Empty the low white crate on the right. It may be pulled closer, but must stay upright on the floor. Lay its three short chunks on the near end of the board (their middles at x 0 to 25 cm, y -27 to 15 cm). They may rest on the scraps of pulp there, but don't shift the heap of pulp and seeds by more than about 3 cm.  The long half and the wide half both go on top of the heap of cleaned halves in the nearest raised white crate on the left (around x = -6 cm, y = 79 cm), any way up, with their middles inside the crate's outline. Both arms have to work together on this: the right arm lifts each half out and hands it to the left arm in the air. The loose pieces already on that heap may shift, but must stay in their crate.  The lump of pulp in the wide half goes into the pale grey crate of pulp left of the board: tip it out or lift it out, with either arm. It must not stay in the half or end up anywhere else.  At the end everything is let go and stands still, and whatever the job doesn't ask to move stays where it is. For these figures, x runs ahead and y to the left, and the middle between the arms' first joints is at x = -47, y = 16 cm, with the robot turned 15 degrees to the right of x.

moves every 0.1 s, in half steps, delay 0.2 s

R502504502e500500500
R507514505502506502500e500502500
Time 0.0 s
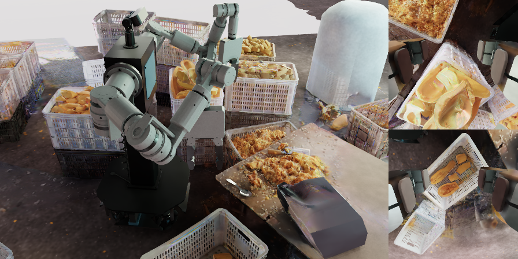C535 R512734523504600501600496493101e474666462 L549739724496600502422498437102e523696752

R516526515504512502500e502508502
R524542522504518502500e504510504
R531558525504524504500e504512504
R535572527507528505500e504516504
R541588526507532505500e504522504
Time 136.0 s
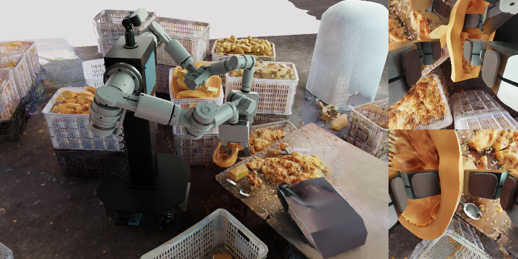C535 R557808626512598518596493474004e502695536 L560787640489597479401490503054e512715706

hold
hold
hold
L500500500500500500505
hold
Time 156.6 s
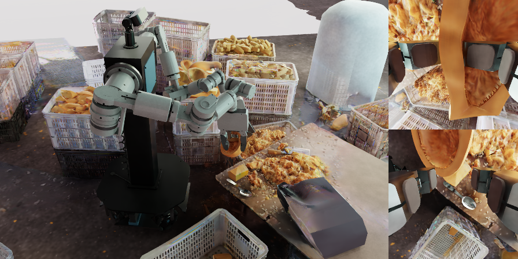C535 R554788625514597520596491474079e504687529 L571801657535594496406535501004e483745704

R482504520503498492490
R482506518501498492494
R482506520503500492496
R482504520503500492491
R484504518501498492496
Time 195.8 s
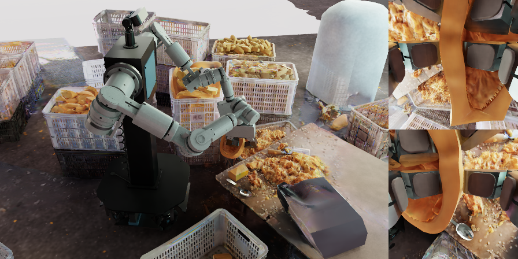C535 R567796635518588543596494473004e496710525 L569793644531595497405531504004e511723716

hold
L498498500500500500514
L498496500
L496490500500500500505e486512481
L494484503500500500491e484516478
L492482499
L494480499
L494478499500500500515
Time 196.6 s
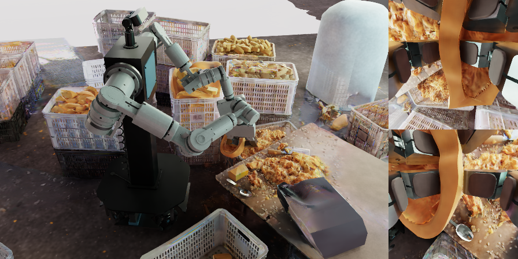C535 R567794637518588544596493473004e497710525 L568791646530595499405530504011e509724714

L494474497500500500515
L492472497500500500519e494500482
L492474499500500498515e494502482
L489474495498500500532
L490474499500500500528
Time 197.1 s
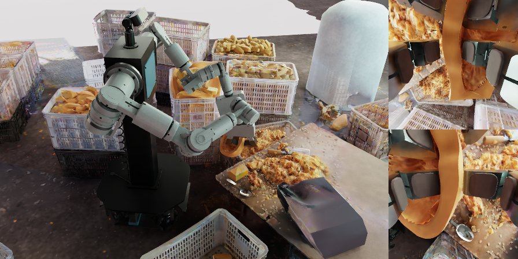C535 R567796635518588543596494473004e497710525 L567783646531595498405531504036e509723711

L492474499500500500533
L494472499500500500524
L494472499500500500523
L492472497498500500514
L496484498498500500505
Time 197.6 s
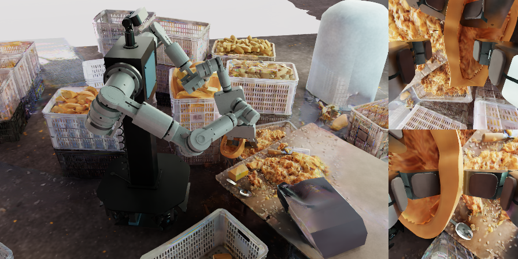C535 R567796634518589543596494473004e497710525 L564777646531595499405531505098e510721709

L500496498
hold
hold
hold
hold
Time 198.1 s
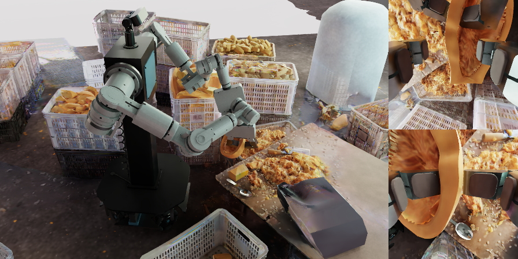C535 R567796634518589543596494473004e497709525 L564775646531595498405531504102e510721708

hold
R500504496e500500498
R503510490494500497497e502496498
R506520479485502489497e504492502
R509526471480504486497e504488500
R515528464478502480497e506484499
R524526457475504474497e508480499
R530518455475504468497e510474501
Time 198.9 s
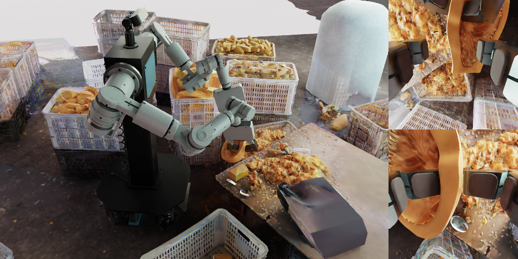C535 R570802628528591530594480472004e498707525 L564775646531595498405531504102e510721708

R534506460476500464497e510470501
R537494466478496462497e512468503
R538480476484494457497e512466501
R533470489488492457497e512464501
R524464500492486459497e512462501
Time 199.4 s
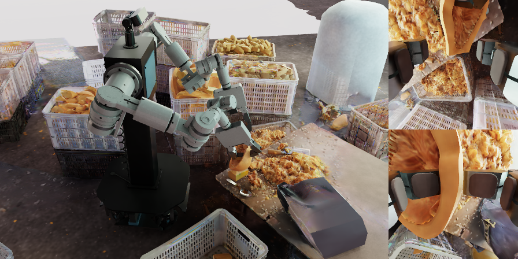C535 R580802618558580513580445477004e500699524 L564775646531595498405531504102e510721708

R509464511498482462497e510462497
R498462518501480466497e510460499
R486470521501478472497e510462501
R476476524504476478497e508464501
R468482523504476481497e508466501
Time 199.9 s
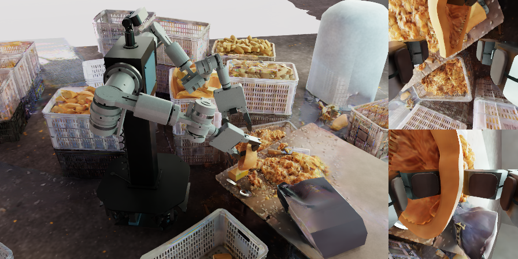C535 R582793621579557522560421488004e503690524 L564775646531595498405531504102e510721708

R465490516503480488497e506472503
R467494515503482492497e504476504
R475498509502488496497e502484502
R484500504500494496497e502492502
R496498502e500498502
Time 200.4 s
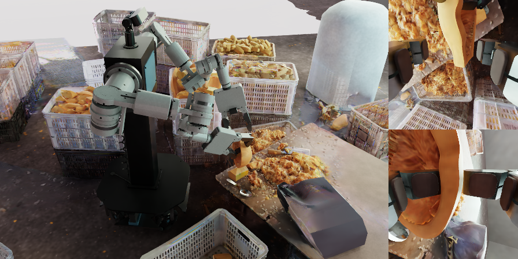C535 R574790626579547538553415495004e504683524 L564775646531595498405531504102e510721708

hold
hold
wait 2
L500500502500498500500e500500498
L500498504498490500500e502498500
L499498506494482503500e504494502
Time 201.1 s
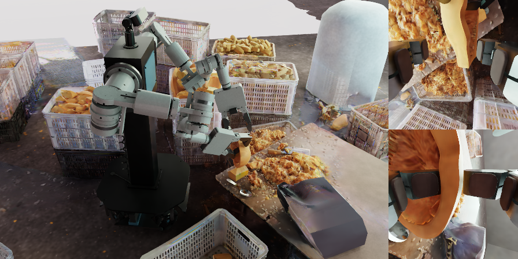C535 R573790626579547539552415495004e504683525 L564775646531595498405531504102e510720708

L501496508492474505500e508490501
L501494510493466507500e510486501
L501492512491460507500e510482501
L501492514489456507500e511484505
L501490514489452507500e511482505
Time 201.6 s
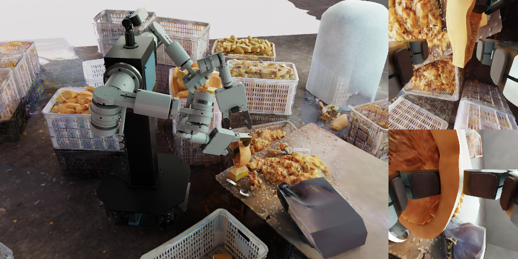C535 R573790626579547539552415495004e504683525 L563774647527596499407526475102e512718708

L501488514489450507500e512480503
L499488514489450507500e512480503
L497488512491450509500e512480503
L497486510491452509500e512478501
L499484510491454507500e510482503
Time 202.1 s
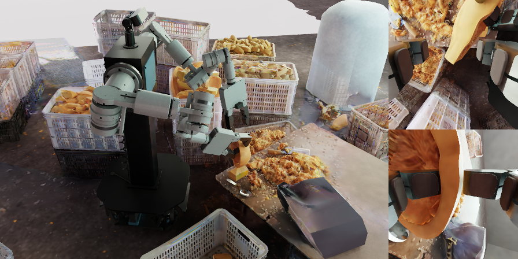C535 R573790626579547539552415495004e504683525 L563771651520598500428515433102e515713709

L497486508493458507500e508484503
L497488508495464507500e508484501
L499490506494470505500e506488503
L498492502496478504500e504490502
L498496502498488502500e502494500
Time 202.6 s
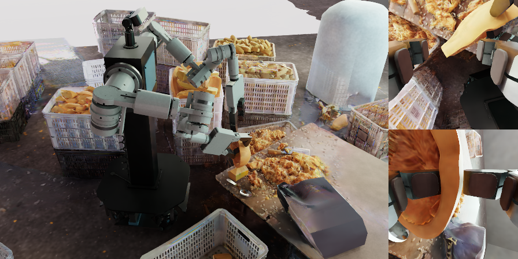C535 R573790626579547539552415495004e504683525 L562768652514599499457506410102e517709710

Le500498500
hold
hold
hold
hold
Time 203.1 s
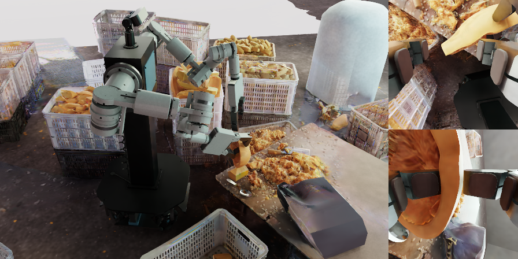C535 R573790626579547539552415495004e504683525 L561767653513599500462505408102e517708710

Le500498500
L502502500500492502500e502498500
L504504500498484502500e502496498
L504504500496478502500e502496500
L504504498496472504500e502494500
L506506497496466504500e504490498
L508506497496462504500e504490500
L508508499497458506500e504490498
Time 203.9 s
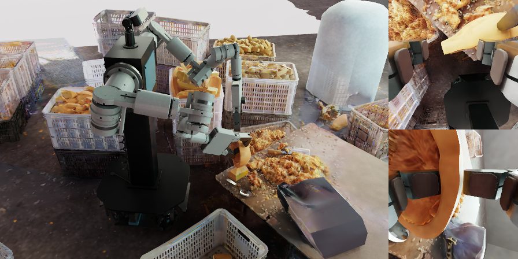C535 R573790626579547539552415495004e504683525 L562769653510599500484502401102e518707710

L508508499495454507500e504490498
L508508497495450509500e504490500
L508510497495446509500e504486498
L508510497497444508500e504488500
L508510495497444508500e504486498
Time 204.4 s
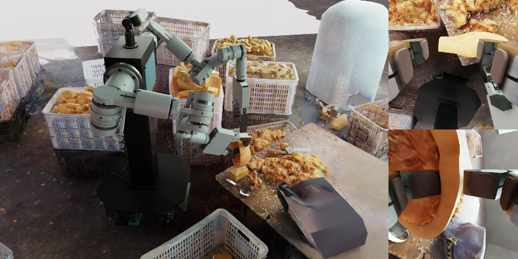C535 R573790626579547539552415495004e504683525 L564771652504600499531498405102e519704710

L508508495497442508500e504486498
L508510497497442510500e504486498
L508510497497444510500e504486498
L506508495499444510500e504486498
L504508496499446510500e504486498
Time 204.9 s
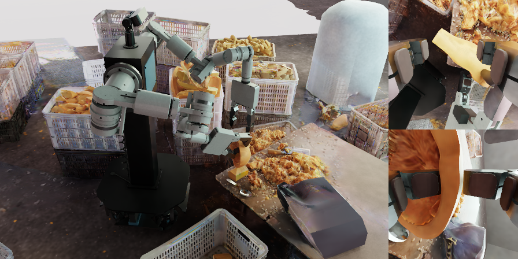C535 R573790626579547539552415495004e504683525 L566774651497600496576500435102e520701709

L504508496499448508500e504490500
L504508498501452508500e504490500
L504506496501456510500e504486496
L504504496501458508500e502488496
L504504496501464506500e502492500
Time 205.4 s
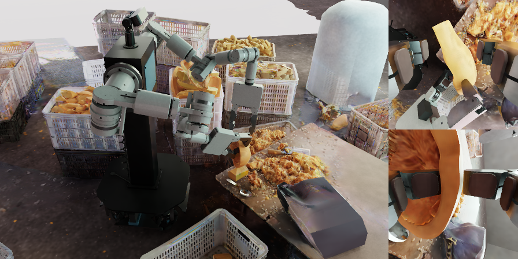C535 R573790626579547539552415495004e504683525 L567776650491599493597508479102e521698709

L502504498501472506500e502494500
L502504498501476506500e502494500
L502502498500482504500e502496500
L500500500500490502500e500500500
Le500502502
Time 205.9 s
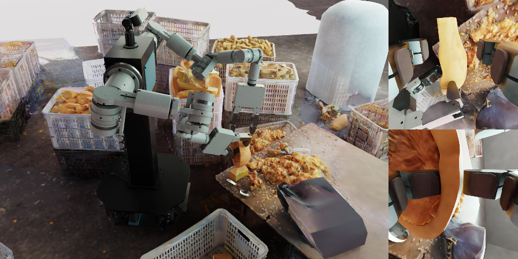C535 R573790626579547539552415495004e504683525 L567777649488599491599513505102e521696708

hold
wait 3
L500512498
L498524496
L496528496
L496530498
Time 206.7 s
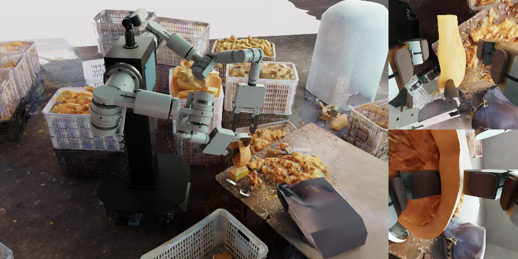C535 R573790626579547539552415495004e504683525 L567779648488599490599513507102e521697708

L496522500
L496520498
L498526496
L496530498
L494528499
